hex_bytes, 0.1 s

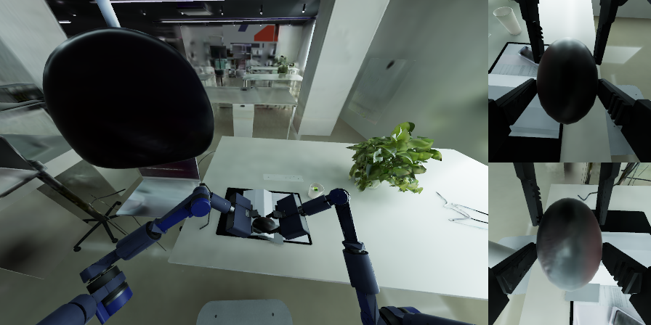R 107 568 285, -71 71 4, 5 0 100, 62. L 59 567 286, 74 68 -2, -3 -1 -100, 61. Base. Camera 754, 0 63 78, 100 0 0

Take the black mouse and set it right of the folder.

800800800800800800C06800800800800800800000800800800
